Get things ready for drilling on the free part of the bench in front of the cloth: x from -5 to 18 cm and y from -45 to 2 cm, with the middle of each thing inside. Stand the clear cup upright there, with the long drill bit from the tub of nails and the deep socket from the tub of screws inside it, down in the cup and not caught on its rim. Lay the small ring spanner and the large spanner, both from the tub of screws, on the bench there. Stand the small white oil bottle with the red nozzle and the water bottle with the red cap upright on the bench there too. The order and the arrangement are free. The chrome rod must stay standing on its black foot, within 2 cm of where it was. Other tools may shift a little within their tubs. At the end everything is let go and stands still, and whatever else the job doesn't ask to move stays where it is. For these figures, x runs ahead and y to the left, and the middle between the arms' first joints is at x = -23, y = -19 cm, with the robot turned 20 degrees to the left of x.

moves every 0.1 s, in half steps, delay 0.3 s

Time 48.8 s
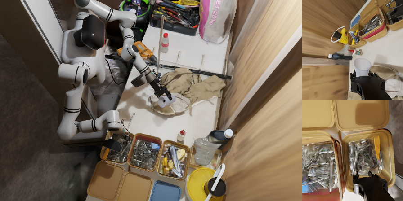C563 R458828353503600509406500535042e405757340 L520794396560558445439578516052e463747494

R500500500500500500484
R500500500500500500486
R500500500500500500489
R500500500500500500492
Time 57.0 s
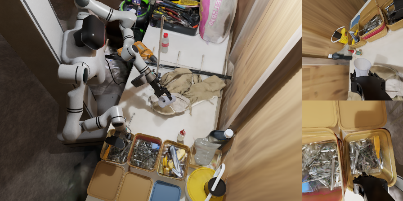C563 R460828353500600503407499536000e410758340 L520794396560558445439578516052e463747494

R502504500
R500506500
R498508500
R498510500
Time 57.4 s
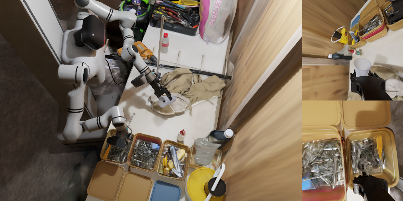C563 R461829353501600503406500534000e410758340 L520794396560558445439578516052e463747494

R498510500
R496510500
R500500500
hold
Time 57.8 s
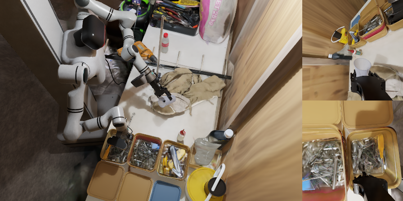C563 R462830353501600503406500533000e411758341 L520794396560558445439578516052e463747494

hold
hold
hold
R494500500
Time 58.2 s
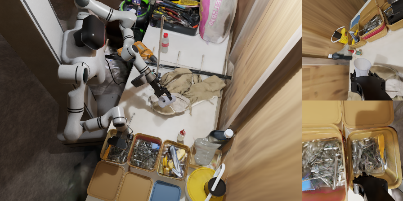C563 R462830353501600503406500533000e411758341 L520794396560558445439578516052e463747494

R490500500
R488500502
R488504502
R490508502
R488506502
R486504504
